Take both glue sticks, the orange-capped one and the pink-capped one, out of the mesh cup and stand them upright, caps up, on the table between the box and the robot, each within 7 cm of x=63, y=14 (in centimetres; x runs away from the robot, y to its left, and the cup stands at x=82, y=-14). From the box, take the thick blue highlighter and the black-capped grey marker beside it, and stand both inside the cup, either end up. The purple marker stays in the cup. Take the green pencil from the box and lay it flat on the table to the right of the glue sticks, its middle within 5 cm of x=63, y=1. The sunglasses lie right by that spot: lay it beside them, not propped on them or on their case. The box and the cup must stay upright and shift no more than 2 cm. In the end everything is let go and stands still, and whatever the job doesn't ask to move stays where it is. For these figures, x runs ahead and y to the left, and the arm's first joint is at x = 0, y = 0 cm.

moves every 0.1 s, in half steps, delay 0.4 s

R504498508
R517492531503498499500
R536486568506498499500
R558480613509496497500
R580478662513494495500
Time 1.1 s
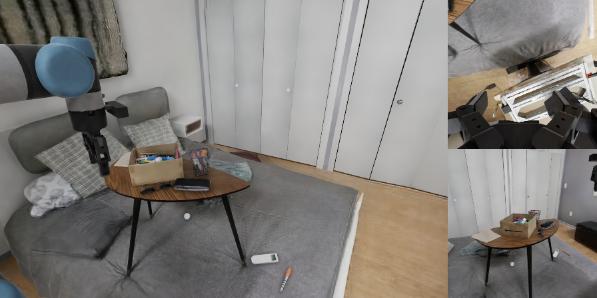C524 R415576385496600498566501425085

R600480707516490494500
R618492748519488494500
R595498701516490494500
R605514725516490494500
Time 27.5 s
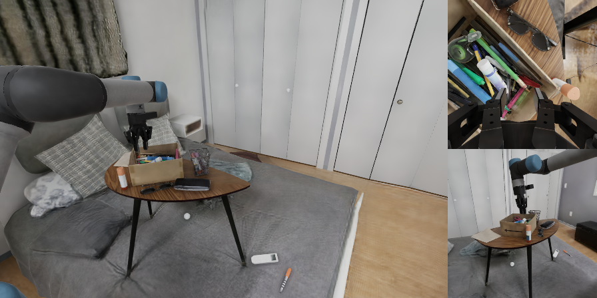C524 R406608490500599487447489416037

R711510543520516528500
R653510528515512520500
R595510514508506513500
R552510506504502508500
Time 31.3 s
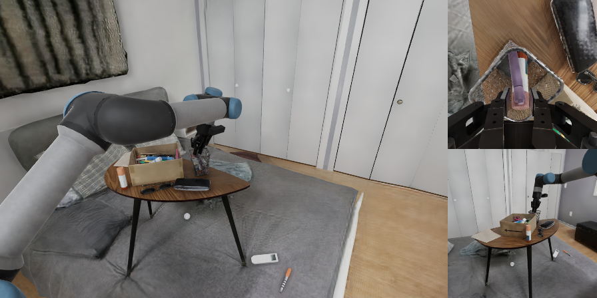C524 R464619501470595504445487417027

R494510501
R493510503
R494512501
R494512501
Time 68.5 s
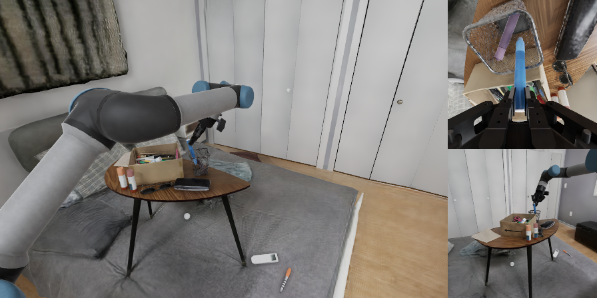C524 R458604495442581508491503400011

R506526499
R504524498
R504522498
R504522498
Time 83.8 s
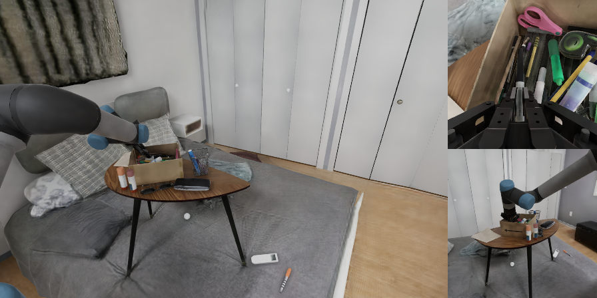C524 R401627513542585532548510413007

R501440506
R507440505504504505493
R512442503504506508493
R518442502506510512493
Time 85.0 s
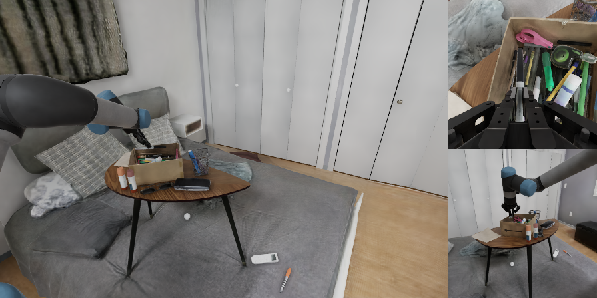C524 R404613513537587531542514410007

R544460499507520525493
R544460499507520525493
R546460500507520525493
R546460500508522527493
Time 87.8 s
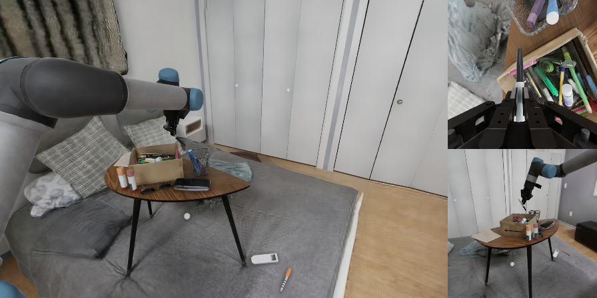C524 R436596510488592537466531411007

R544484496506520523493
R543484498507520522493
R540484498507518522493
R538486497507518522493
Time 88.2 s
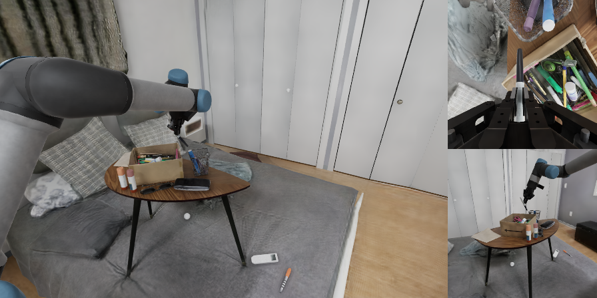C524 R441596509481590540456528415007

R537486499506516519493
R536486498505516518493
R530488499505512513493
R527490499504512512493
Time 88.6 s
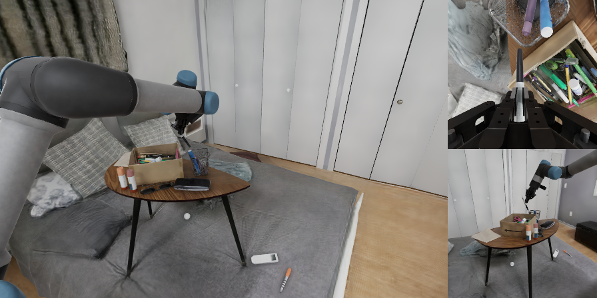C524 R446595509476587543446525419007

R526490498504510512493
R524492500504510512493
R523492499505510511493
R523494499503508509493
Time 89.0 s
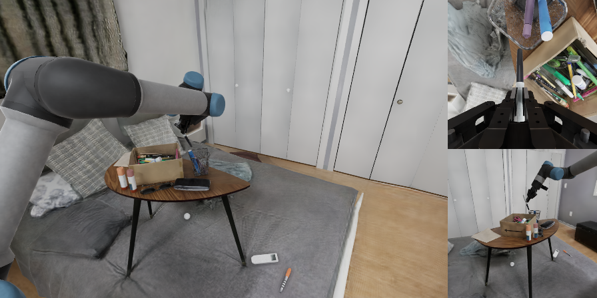C524 R449594508472584546440522423007

R523494499503508509493
R520494499503508509493
R520494499504508508493
R517496500503506507493
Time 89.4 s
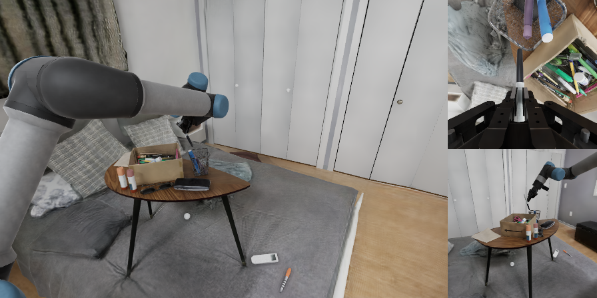C524 R451594508470582548436520426007

R517496500503506507493
R514496500501504506493
R514496500501504506493
R514496500501504506493
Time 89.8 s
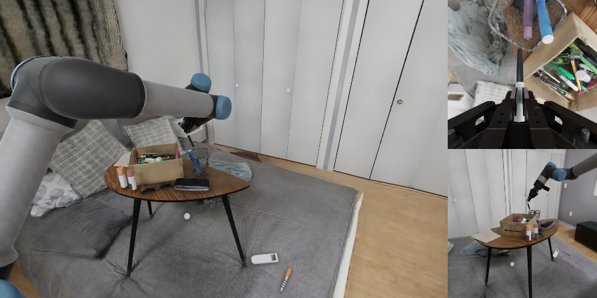C524 R453593508468581550433518428007

R514496500502504504493
R516494501502506504493
R516494501504506505493
R516496501504506505493
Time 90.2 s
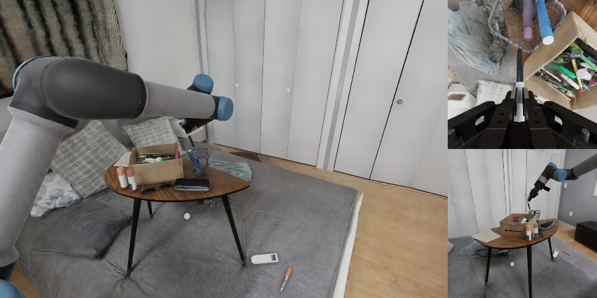C524 R454593508467580551431516429007

R514496500504504505493
R514496500502504504493
R513496499502504504493
R512498501
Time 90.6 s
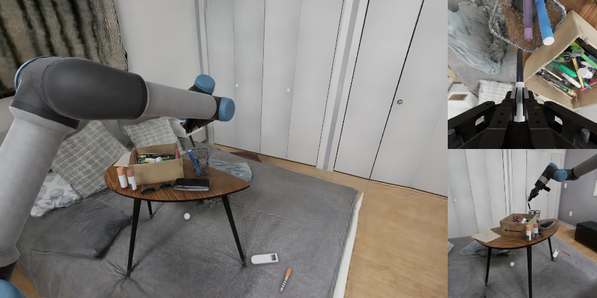C524 R455593508467579551429515431007

R509498501
R509498501
R507498500
R507498500
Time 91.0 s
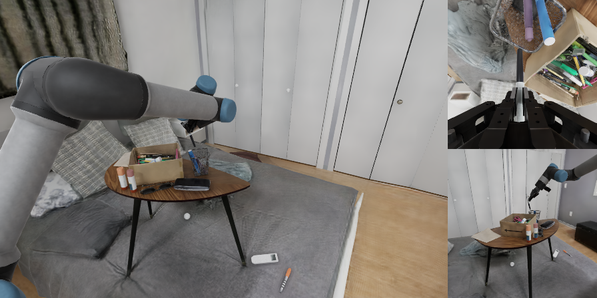C524 R456593508466578553428514432007

R507498500
R504498501
hold
hold
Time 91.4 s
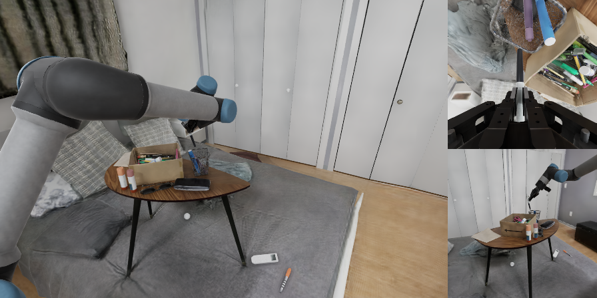C524 R457593508466578553427514433007

hold
hold
R503510499
R506522499499500502493
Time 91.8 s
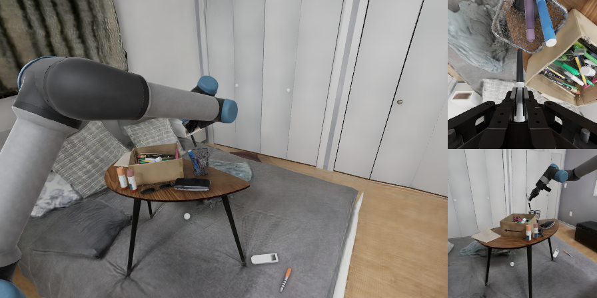C524 R457593508466577553427514433007

R510532500
R511542498501502503493
R509536497
R509538497
R511540495
R511544495
R512546494
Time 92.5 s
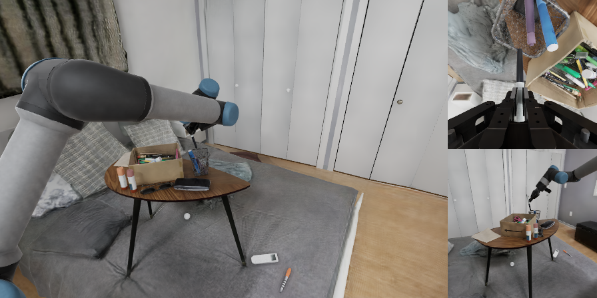C524 R458596508466577554427514433007

R512548494
R512550494
R512550494
R512548494
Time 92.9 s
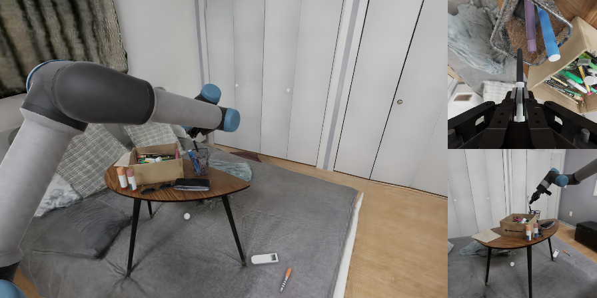C524 R460600507466577554426514434007

R512546494
R511544495
R511542495
R508538496
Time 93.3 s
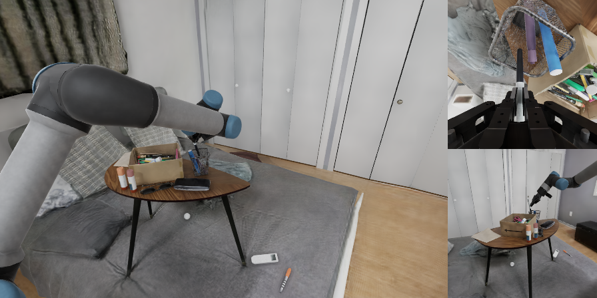C524 R461606507466577554426513434007

R508534496
R508532496
R505524496
R505522496
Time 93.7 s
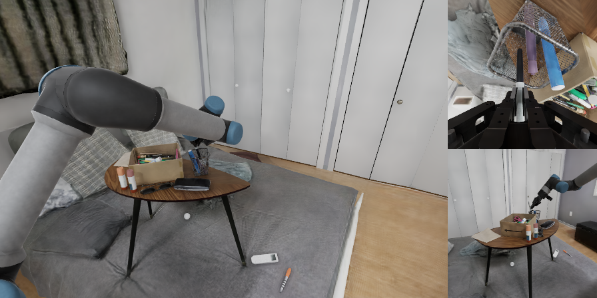C524 R463611506466577554426513434007

R505520496
R505520496
R502520497
R502518497
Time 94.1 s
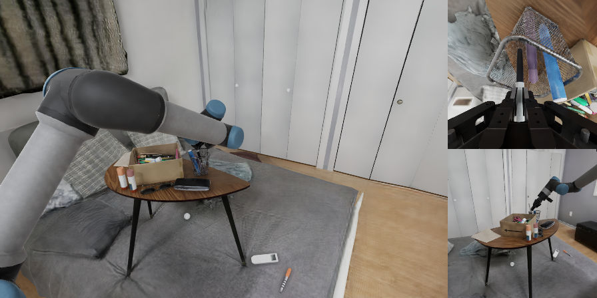C524 R464614506466577554426513434007

R502518497
R502516497
R502514497
R502514497
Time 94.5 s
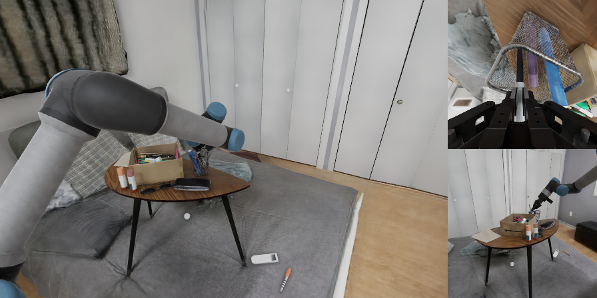C524 R464616506466577554426513434007

R501512498
R501512498
R501512498
R501510498
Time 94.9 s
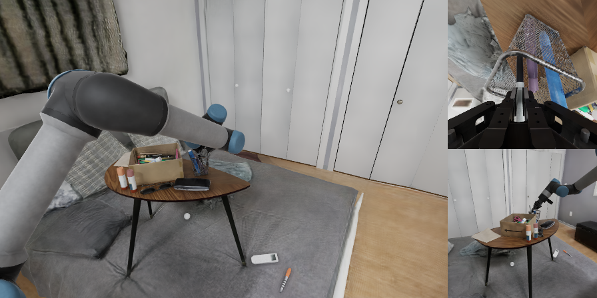C524 R465618505466577554426513434007

R501510498
R501510498
R501510498
R502510497
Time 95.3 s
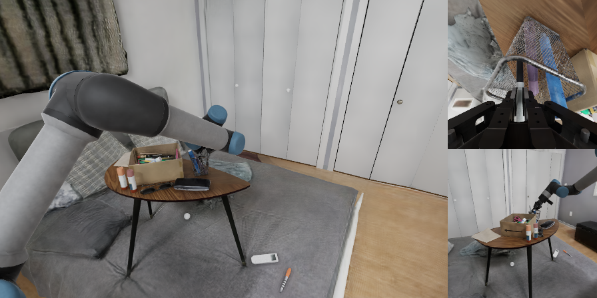C524 R465619505466577554426513434007

R502512497
R501512496
R499510497
R499508497
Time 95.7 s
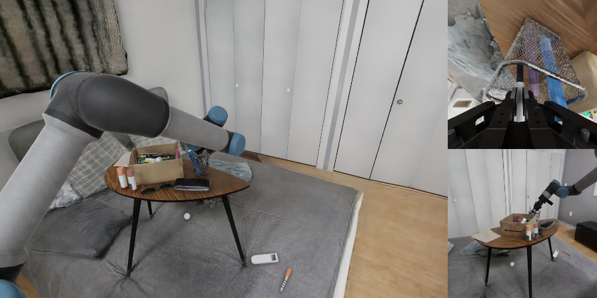C524 R465620505466577554426513434007

R498506499
R498504499
hold
R498502499500500500514
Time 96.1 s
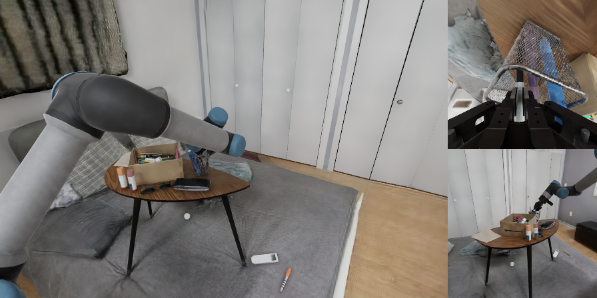C524 R466621505466577554426513434007

R498502499500500500511
R500500500500500500511
R500500500500500500511
R500498500500500500507
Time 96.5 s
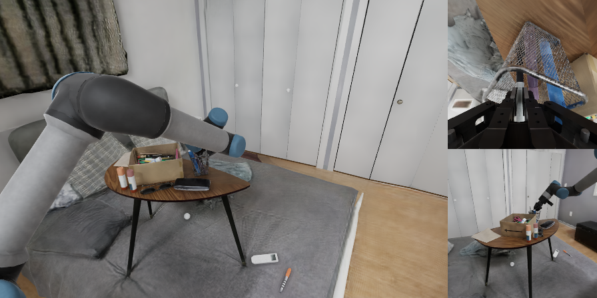C524 R466621505465577554426513434007

hold
hold
hold
hold
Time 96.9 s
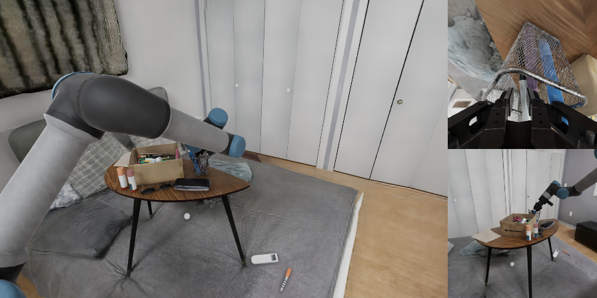C524 R466622505465577554426513434019

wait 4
R503488495
R507478490
R510468485
R510470485
R510464485
R510462485
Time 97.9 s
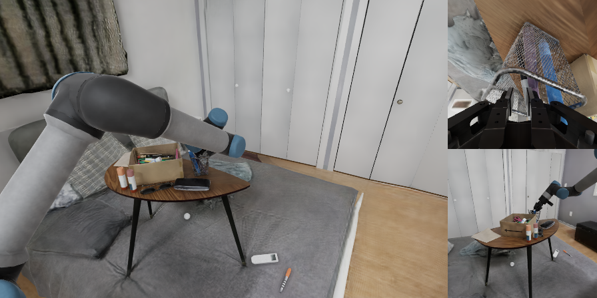C524 R466621505465577554426513434018

R511458484
R510458485
R509456487497496498500
R508454488496492495500
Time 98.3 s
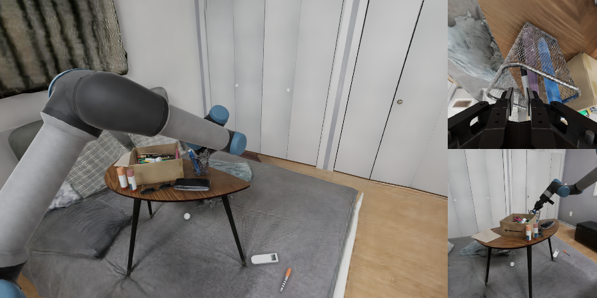C524 R467618503465577554426513434018

R507450490495488494500
R506454492494488491500
R505452493489478488500
R503454495485472483500
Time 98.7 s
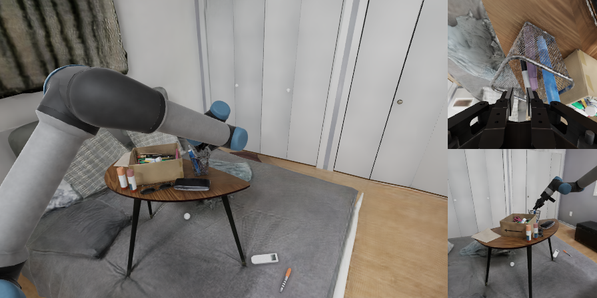C524 R468614501465577553426513433018

R502454497482464480500
R499456497481462478500
R499464497482464480500
R498472499485470483500
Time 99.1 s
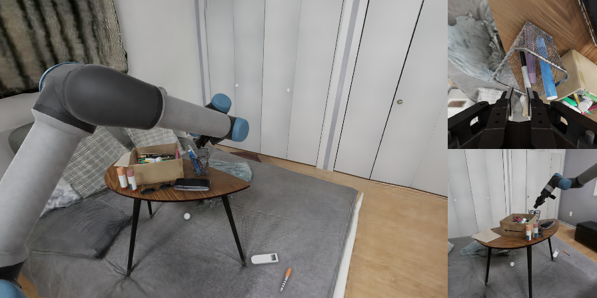C524 R468609500465580549431513429018

R498482499489478488500
R497490501493486493500
R497496501495492497500
hold
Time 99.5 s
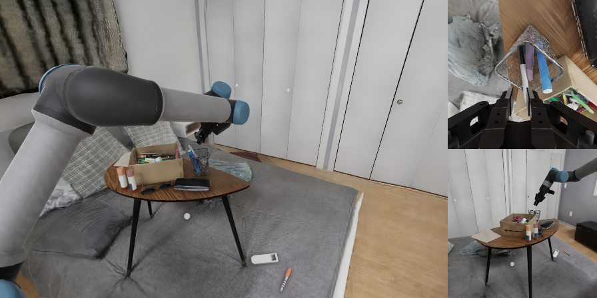C524 R469603500465586538443512419018

R498502503
R498504503
R498504503
R499504502
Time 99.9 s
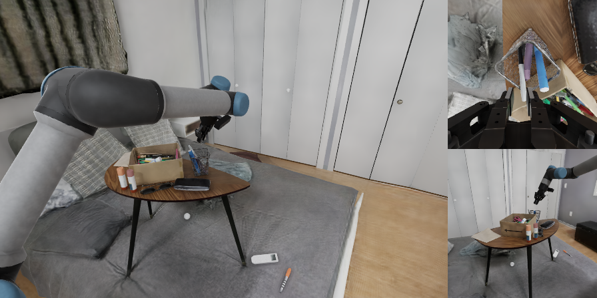C524 R469601500466588532449511415018

hold
hold
R481508499498496496500
R432524500488480489500
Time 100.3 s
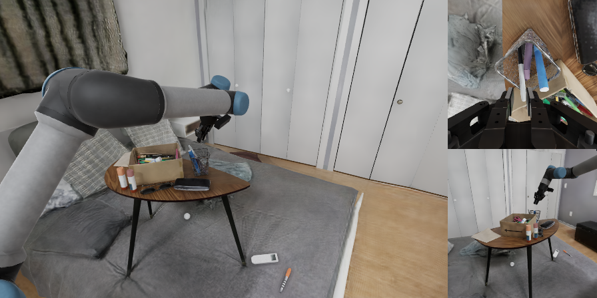C524 R469601500466589531450511414018

R361548497477460477500
R289568486463436465500
R234578470452414453500
R280562470459426460500
R270554456457418456500
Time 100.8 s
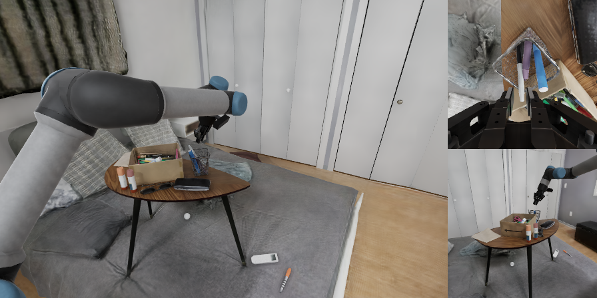C524 R466603500467590529452510413018

R277544446457414456500
R289534443459416457500
R327524449464428463500
R382512463476450474500
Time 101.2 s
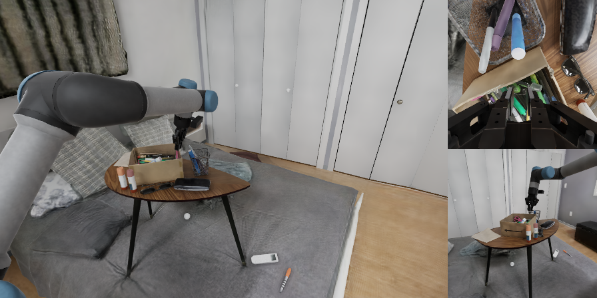C524 R439611498477597505481500402018

R429506476487468484500
R465502488494484491500
R483500493498492496500
R493500495
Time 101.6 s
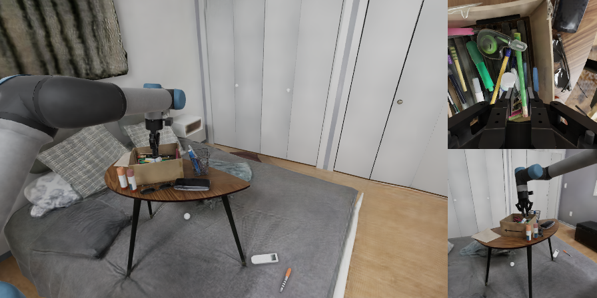C524 R414616492496599484512484402018

R498500496
hold
hold
hold
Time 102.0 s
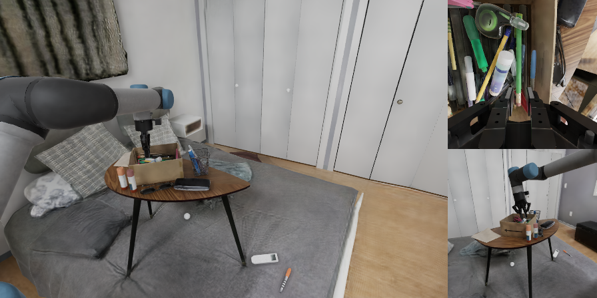C524 R408616490503598480521480404018

R502496501
R502496501
R502496501
hold
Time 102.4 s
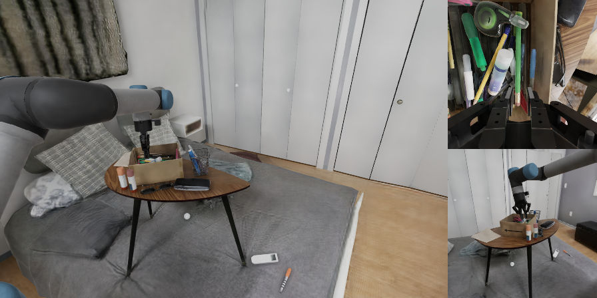C524 R408617489503598479522479405018

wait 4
R500510500
R498518499
R497524498499502502500
R498528496
R496530495
R498532496
